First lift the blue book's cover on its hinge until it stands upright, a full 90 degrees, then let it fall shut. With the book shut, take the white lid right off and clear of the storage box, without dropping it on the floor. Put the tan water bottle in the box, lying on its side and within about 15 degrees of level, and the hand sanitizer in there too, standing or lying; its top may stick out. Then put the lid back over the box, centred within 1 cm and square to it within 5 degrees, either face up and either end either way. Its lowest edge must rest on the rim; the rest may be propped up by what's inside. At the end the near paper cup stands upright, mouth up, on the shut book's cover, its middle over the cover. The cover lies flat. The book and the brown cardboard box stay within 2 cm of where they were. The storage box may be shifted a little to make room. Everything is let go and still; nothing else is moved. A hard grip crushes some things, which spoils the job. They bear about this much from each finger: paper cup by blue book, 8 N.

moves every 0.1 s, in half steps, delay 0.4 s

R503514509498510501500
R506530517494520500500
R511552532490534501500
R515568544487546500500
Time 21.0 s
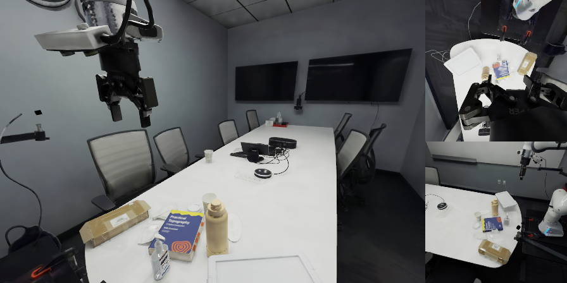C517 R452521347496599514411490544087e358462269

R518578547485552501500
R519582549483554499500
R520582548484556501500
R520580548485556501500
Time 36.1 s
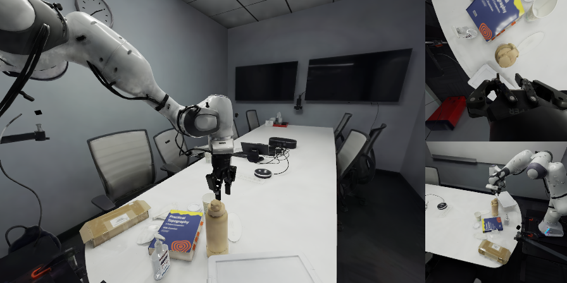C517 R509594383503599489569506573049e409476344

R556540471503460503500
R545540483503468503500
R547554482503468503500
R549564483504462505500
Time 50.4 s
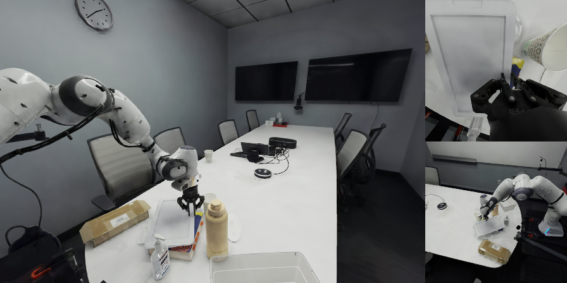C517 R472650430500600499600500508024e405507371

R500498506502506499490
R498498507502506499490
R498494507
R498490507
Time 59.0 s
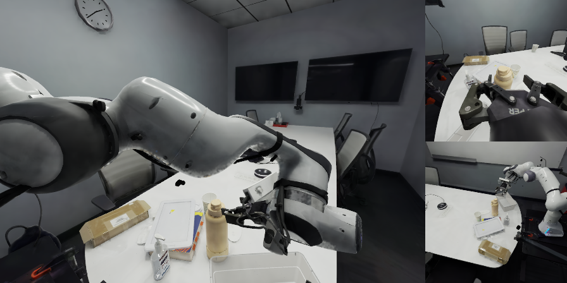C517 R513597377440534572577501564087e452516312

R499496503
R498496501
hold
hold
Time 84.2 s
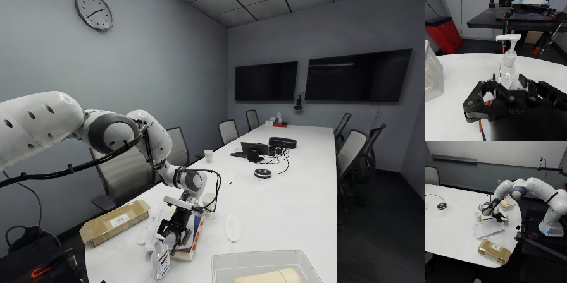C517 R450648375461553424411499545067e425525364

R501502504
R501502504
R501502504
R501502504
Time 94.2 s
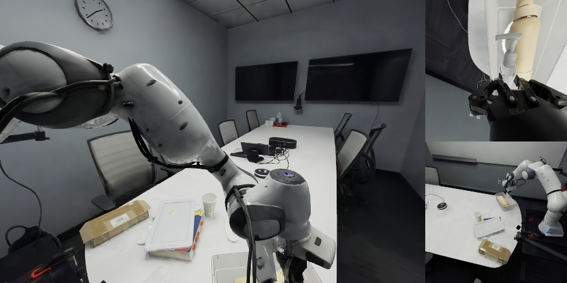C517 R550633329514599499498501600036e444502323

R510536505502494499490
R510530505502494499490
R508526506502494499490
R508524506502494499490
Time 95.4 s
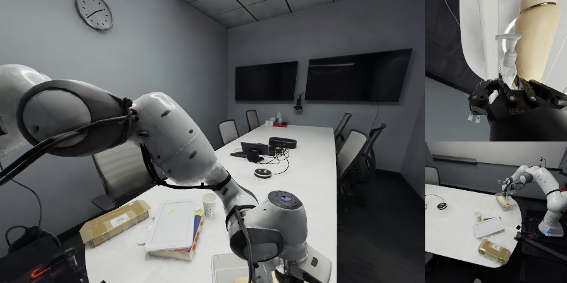C517 R551647329515599499498501600036e448512324

R503506503
R503504503
hold
hold
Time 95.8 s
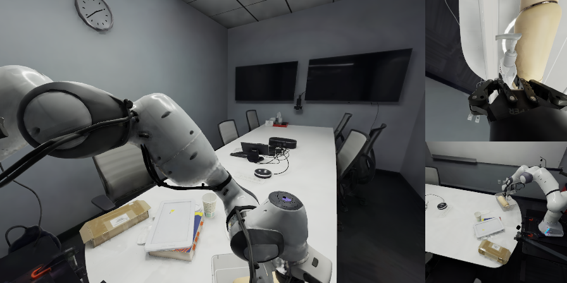C517 R551647329515599499497501600036e448513323

hold
hold
hold
hold
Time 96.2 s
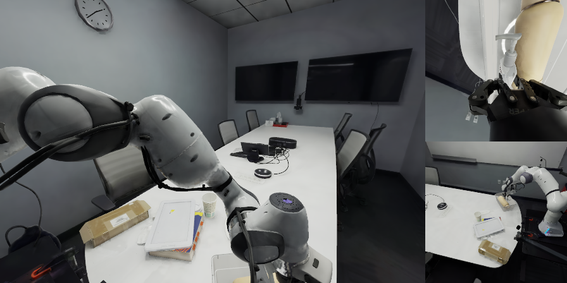C517 R552648330515599500495500600036e449514323

R499500498500500500514
R499500498500500500507
R497500499500500500507
hold
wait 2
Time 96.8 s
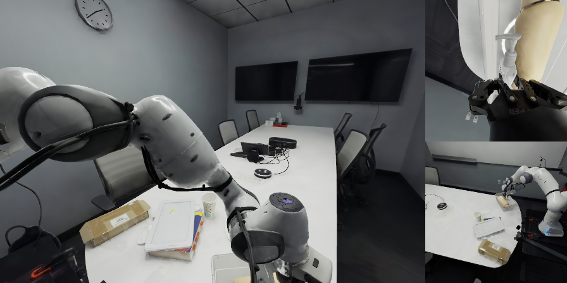C517 R552647330515599500495500600038e449514323

hold
hold
hold
hold
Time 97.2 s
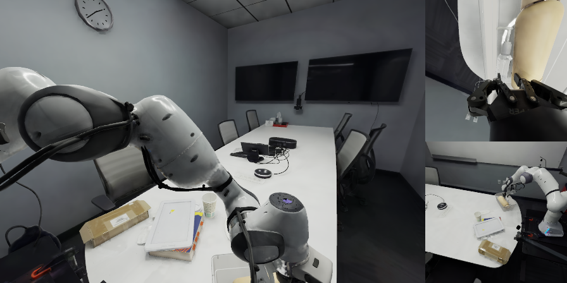C517 R552647330515599500495500600043e448513323

hold
R498472501
R497444503
R491408510500496500505
R482378517499494503505
R453398537497484505500
R429428553494476508500
R418460557492472509500
R411484562492468509500
R413494561492466507500
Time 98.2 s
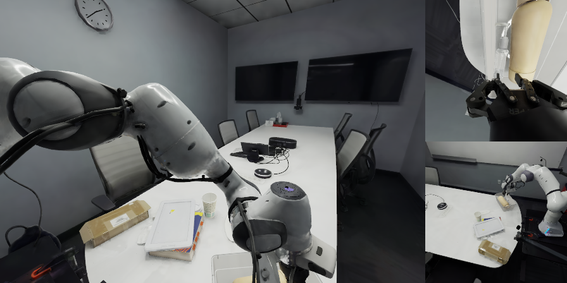C517 R554638332518598502493499600048e447508323

R417494560491464505500
R421492560491464503500
R424490562491464503500
R424488562492464503500
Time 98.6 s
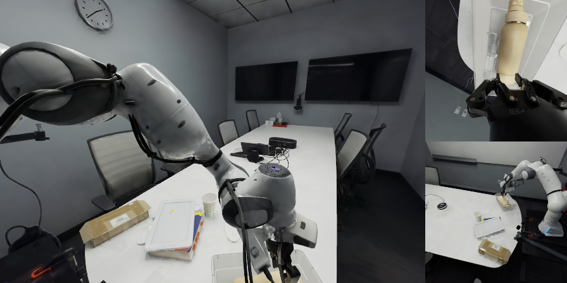C517 R546632343515599504480499598048e442500326

R426488561492464503500
R428488560492462501500
R429488560492462501500
R428488560492462501500
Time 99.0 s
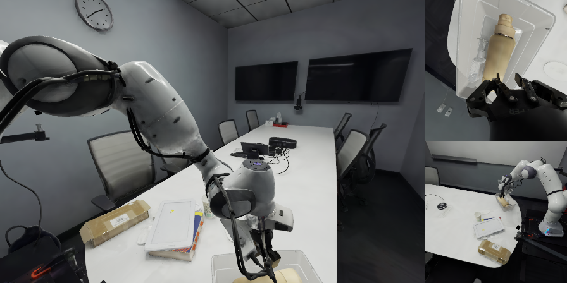C517 R536634354512599505462500593048e440497329

R428490560492464501500
R429490560492464501500
R431490559492464501500
R431490559492462501500
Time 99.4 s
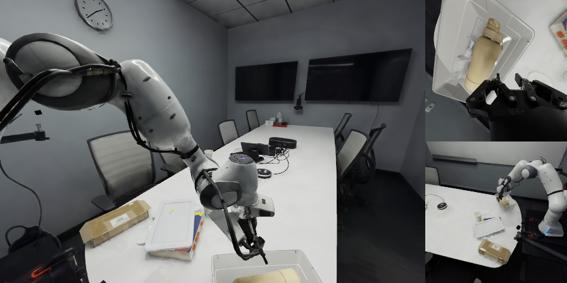C517 R526635366509599505446501584048e437495333

R433490558492462501500
R433490558492464501500
R435490558492464501500
R434490556492464501500
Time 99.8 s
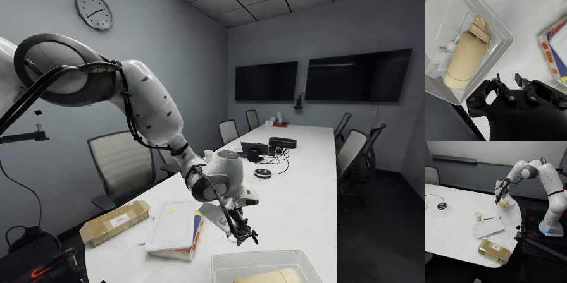C517 R516636378507600505432501573048e434493336

R434492556492462501500
R434492556492462501500
R434492556492464501500
R434494556490464501500
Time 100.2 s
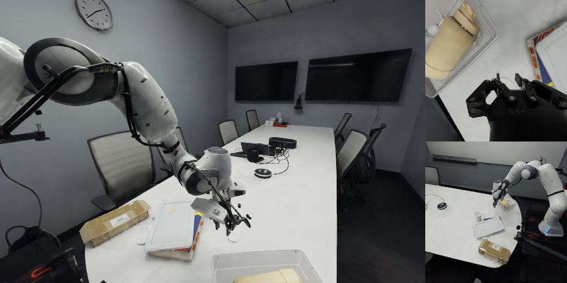C517 R507636389505600506419501559048e431493340

R434496556490464501500
R436498555490462501500
R441498556490462501500
R443500557489462499500
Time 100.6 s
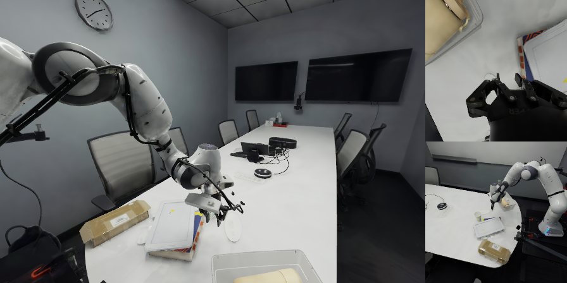C517 R498637401504600506410501543048e429493343

R448502560489464499500
R452504563489464499500
R457508561489466499500
R465510554489470499500
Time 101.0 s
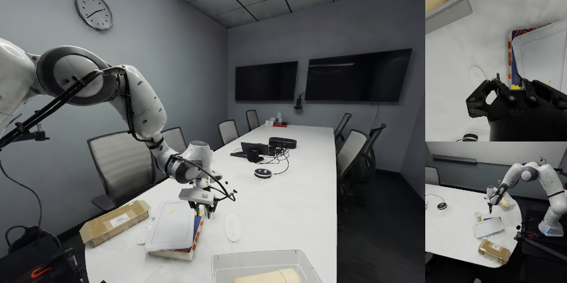C517 R487637412501600505403500526048e426493347

R477512544489476499500
R489510529491482499500
R499518517491488499500
R506524506492490496500
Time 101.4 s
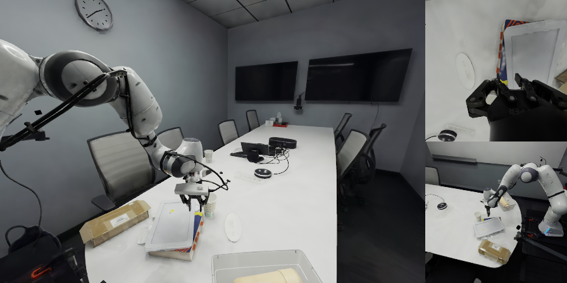C517 R477637422500600504400499509048e423494351

R510528503492492496500
R507528502492494496500
R508526506492494496500
R507524508494494496500
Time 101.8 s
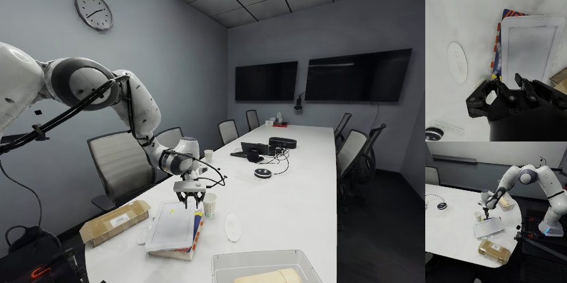C517 R473638427498600503400498501048e423496353

R509524508494496496500
R509520508494496496500
R510516505494496496500
R512510504494496496500
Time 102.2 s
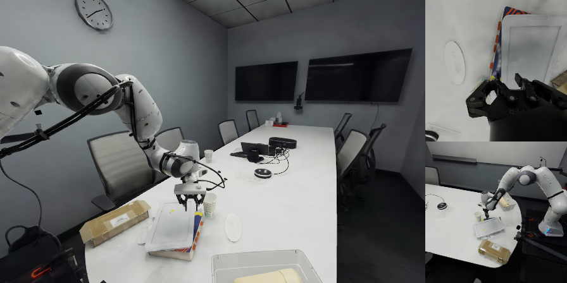C517 R472641427498600502400498498048e423498354

R511506502496496495500
R511504502496498495500
R511504502494498496500
R509504501494498496500
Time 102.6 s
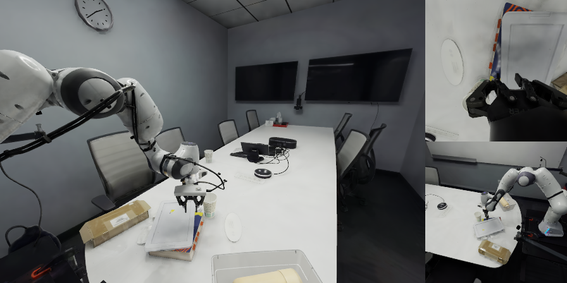C517 R472644428497600502400497498048e424500355

R506504500
R503502497
R503500497
R503500495
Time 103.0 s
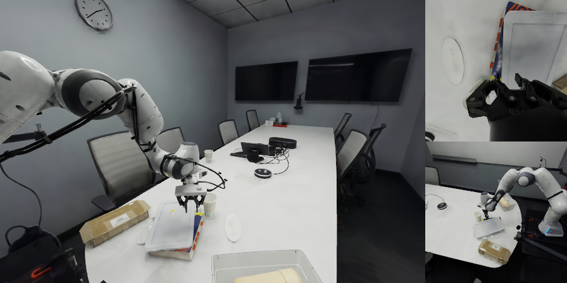C517 R472644429498600502400498495048e424501355

R503498495
hold
hold
hold
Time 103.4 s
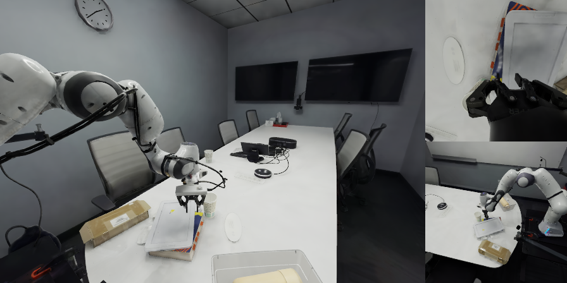C517 R473645429499600500400499495048e424502356

hold
hold
R496512501
R494526502
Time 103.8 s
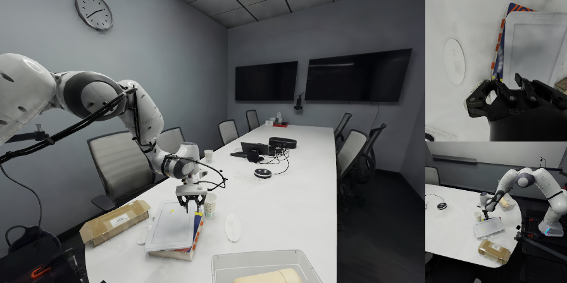C517 R473645428500600499400500496048e424502356

R494538502
R497544503
R500542506
R503536509
R506528513505500496500
R506526513505500496500
R508524512505500496500
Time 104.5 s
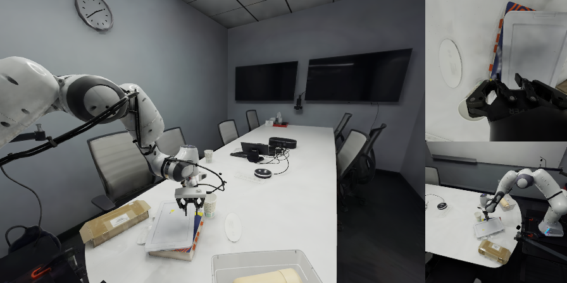C517 R472649427499600498400498496048e424504357

R508524510506500498500
R508522510506500498500
R508516510506500498500
R508512510506500498500
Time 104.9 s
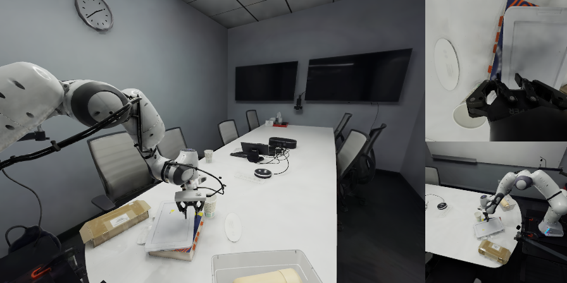C517 R471652427499600497400499496048e424507358

R508508510506500498460
R508506510506500498460
R508506510506500498460
R505506509506500498464
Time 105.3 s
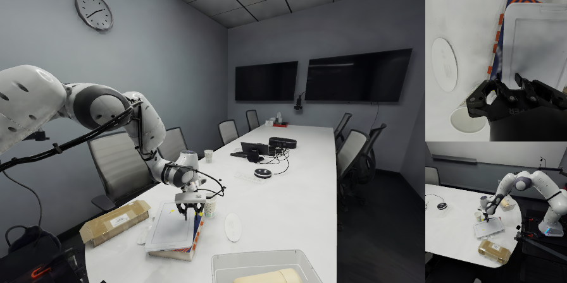C517 R471655428499600497400499496048e425508359

R504508505504500499474
R501510504504500499475
R501508502504500499476
R500508500502500499476
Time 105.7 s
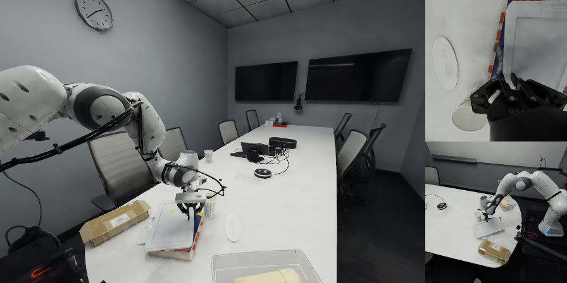C517 R472654428499600498400499496025e425509359

R499508498
R499508498
R499508498
R499508498
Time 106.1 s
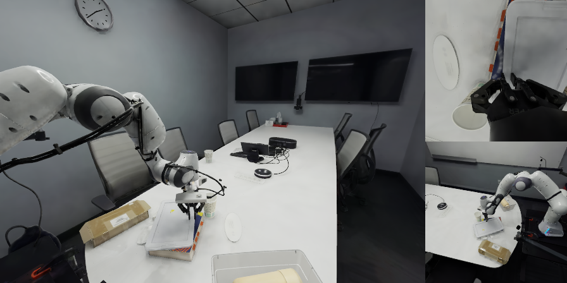C517 R472654429500600499400500496023e425509359

R499508498
R499508498
R499508498
R499508498
R499508498
R499508498
R499508498
R499508498
R499508498
R499508498
R499508498
R499508498
R499508498
R499488498
R499470498
R505442490500494500490
R513414481500488500490
R530396458501472502490
R540388436499458503490
R543388416496448506490
R542392406494442506490
R538396407494440506490
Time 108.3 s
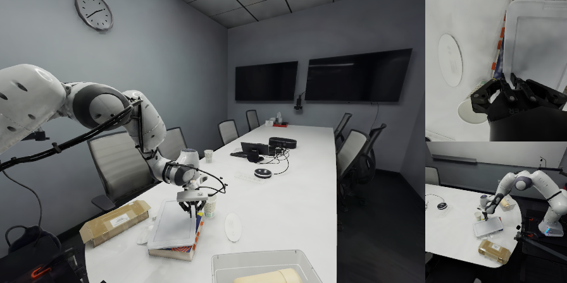C517 R475651430502600501400502493023e425507358

R534400408494440506490
R531414411496440506490
R530426414496442506490
R516442429496454506490
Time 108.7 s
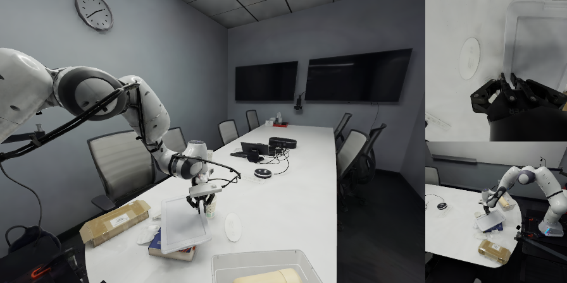C517 R487639421503600502404503471023e429499349

R517456431494456506490
R521464430494454506490
R517468439494458506490
R526468434496456506490
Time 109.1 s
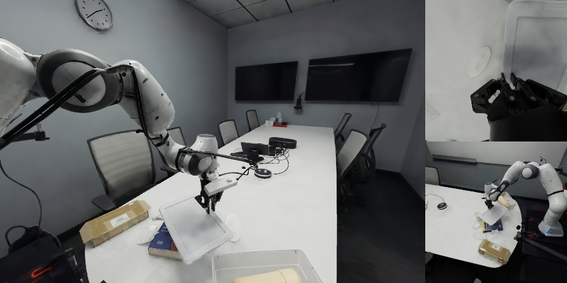C517 R496631412502600502414503449023e432494341

R534468432495454504490
R531470441495458504490
R536470439496458506490
R541472440496454506490
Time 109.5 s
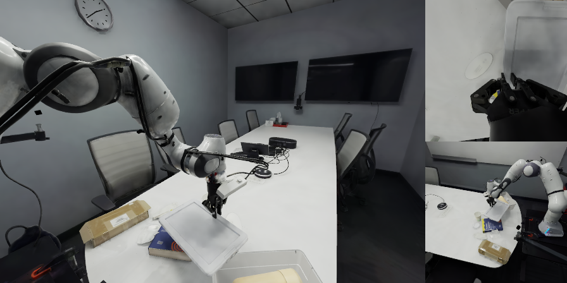C517 R503629401502600502428502431023e435493334

R537474447497458505490
R543478445497458505490
R547484444497454505490
R539486453498460507490
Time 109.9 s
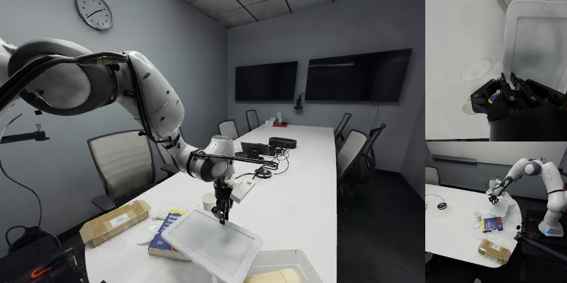C517 R511628392502600501442502418023e437493329

R544486449498458507490
R550486447498454507490
R542484456497458505490
R547484452497458505490
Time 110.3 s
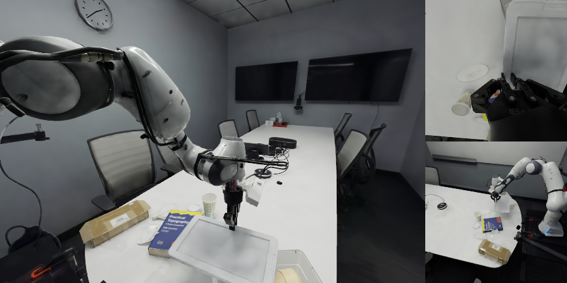C517 R519627383502600501459502409023e440494324

R550484449497454505490
R542484456498458507490
R541494459500462506490
R537502464500466506490
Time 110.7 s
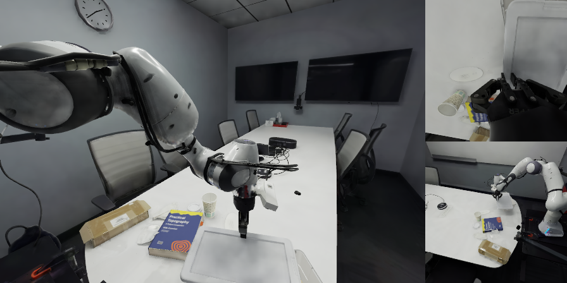C517 R527627374502600501477501403023e443497319

R524502477500472506490
R509512490498480507490
R501516502498488507490
R494516508498490507490
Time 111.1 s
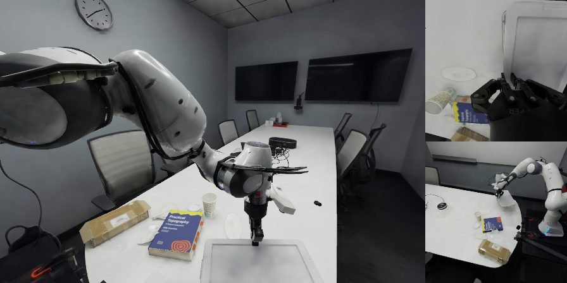C517 R535628366502600500495500400023e445500315

R494508508500492506490
R496504508499492504490e509516489
R499500509499494504490e508514487
R498500507499496504490
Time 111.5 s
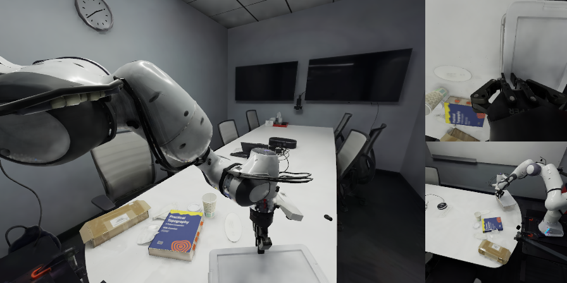C517 R537632363502600500502500400024e448504313

R497496505
R497498505
R496500508
R494502508
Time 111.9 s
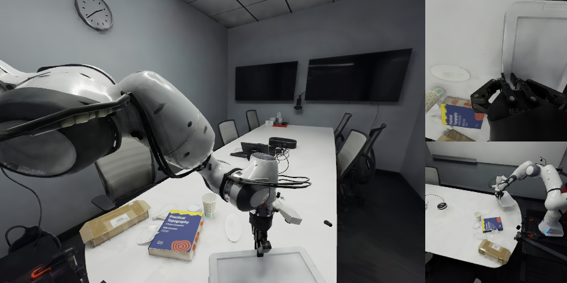C517 R537636363501600500505500400024e449507312

R494500508
R494498508e504508488
R494496508e504508488
R494496508
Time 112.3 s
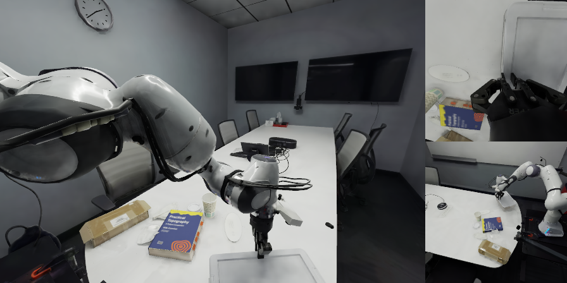C517 R538637363501600500505500400024e449509312

R494496506
R494496506
R492496507
R492496507
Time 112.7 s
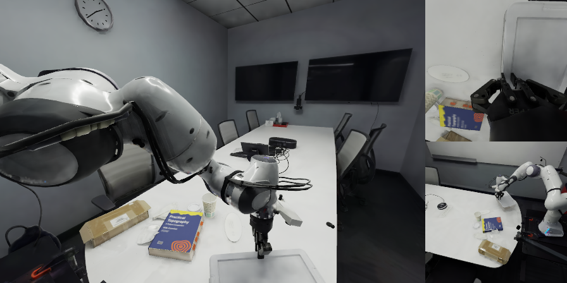C517 R538637363501600500505500400023e450509311

R492498507
R495498504
hold
hold
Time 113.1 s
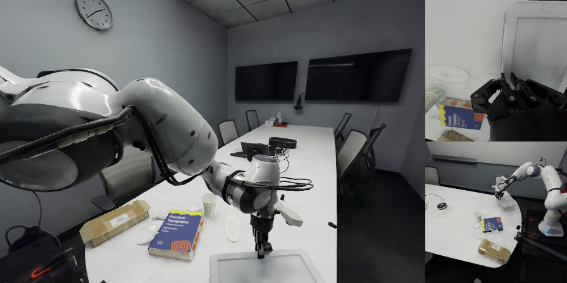C517 R538637363500600500505500400023e450510311

hold
R497498499500500500521
R497498499500500500521
R497498499500500500521
